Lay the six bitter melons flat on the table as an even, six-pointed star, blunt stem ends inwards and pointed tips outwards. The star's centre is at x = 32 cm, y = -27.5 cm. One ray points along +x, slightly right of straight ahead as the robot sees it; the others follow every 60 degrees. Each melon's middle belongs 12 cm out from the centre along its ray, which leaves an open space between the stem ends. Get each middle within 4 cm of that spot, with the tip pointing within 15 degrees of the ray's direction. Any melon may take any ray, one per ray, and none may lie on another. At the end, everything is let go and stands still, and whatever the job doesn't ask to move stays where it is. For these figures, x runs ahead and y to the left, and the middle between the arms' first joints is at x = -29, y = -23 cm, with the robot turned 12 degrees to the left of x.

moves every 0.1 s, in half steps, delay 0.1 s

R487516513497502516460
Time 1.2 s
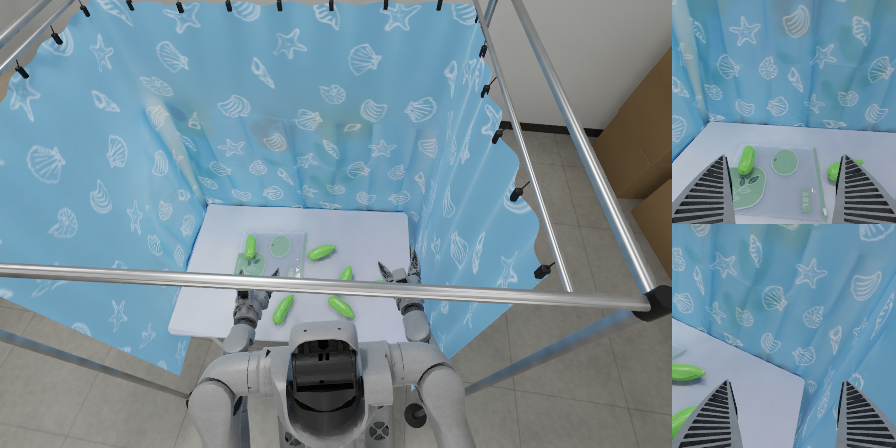C557 R551774391496538592593467518119e561751230 L429779382498542591600499502119e429749221

R472530529496502530460
R468536536496502536473
R470532538496504538500
R468532540494504538500
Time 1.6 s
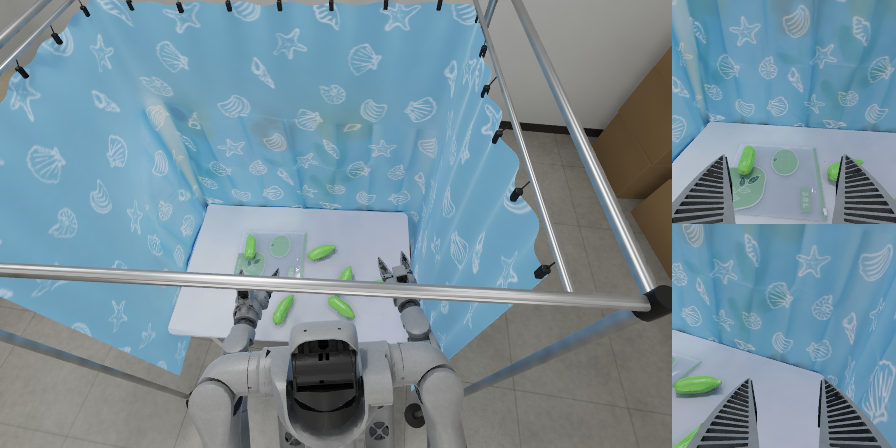C557 R546780396489540591598487518073e554756235 L429779382498542591600499502119e429749221

R466538538492504536500
R464540536490506536500
R462542536490506536500
R458544536488508535500
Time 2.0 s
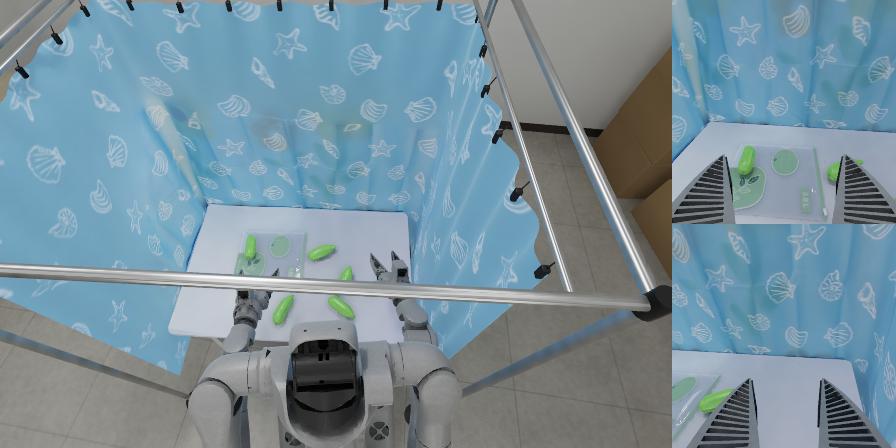C557 R539789402482543589598513514073e543763246 L429779382498542591600499502119e429749221

R458546534486508535500
R456548532486510531500
R460552528484512527500
R469534518489508519500e480506531
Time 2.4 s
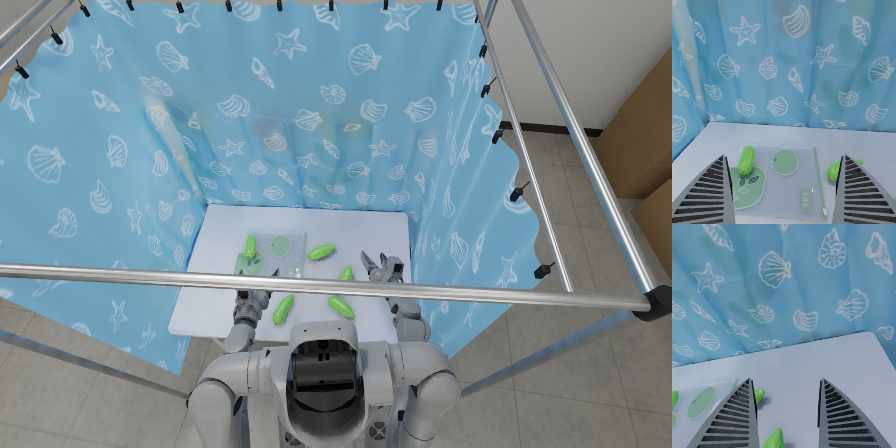C557 R531800408477547585593536505073e532766256 L429779382498542591600499502119e429749221

R469534514487510515500e487506525
R465550514483512515500
R467542512487510513500
R466542506485512509500
